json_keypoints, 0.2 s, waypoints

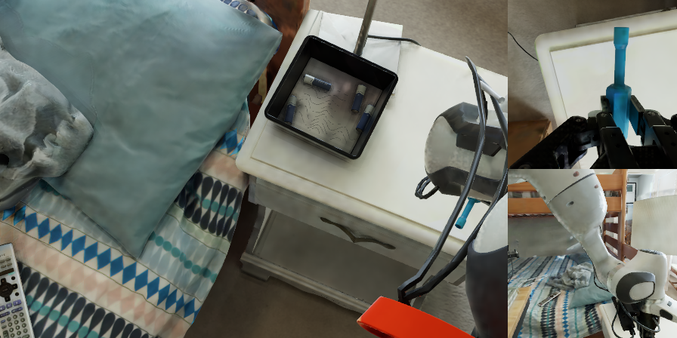R 598 -170 236, 2 -2 -100, 20 98 -1, 23. Camera 135 13 1123, 38 15 -91, 36 -93 0
{"arm": {"points": [595.8, -168.5, 356.0, 593.4, -191.3, 236.3, 601.8, -149.5, 235.8]}}

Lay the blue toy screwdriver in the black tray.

{"arm": {"points": [596.1, -168.2, 358.2, 593.5, -177.9, 238.2, 597.5, -158.3, 238.2]}}
